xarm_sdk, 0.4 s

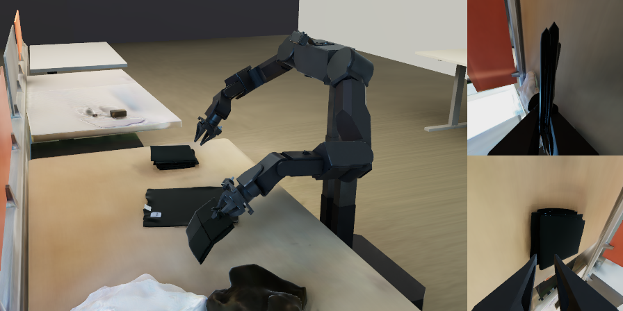R 399 -299 90, 58 -4 -82, 82 3 58, 28. L 579 488 137, 83 5 -56, -56 -5 -83, 8. Camera 985 1751 802, -32 -88 -34, -94 34 0
right.set_servo_cartesian([398.6, -299.3, 89.8, 144.7, 2.5, 90.0])
right.set_gripper_position(241)
left.set_servo_cartesian([578.9, 488.4, 137.0, -123.9, -0.9, -85.7])
left.set_gripper_position(68)

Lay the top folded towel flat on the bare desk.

right.set_servo_cartesian([396.7, -306.0, 86.1, 145.5, 2.9, 89.4])
right.set_gripper_position(258)
left.set_servo_cartesian([556.2, 501.0, 70.2, -125.2, -0.6, -84.8])
left.set_gripper_position(0)
